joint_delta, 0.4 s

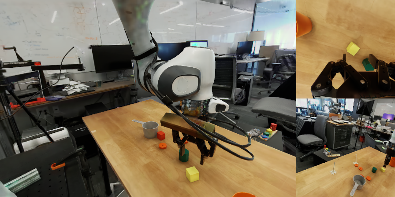R joints -11 32 1 -128 0 160 -29, 529 -79 81, 0 2 -100, -33 94 1, 66. Camera 207 -354 425, 49 82 -31, 85 -53 -5

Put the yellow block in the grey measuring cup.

R516510487504487507510499
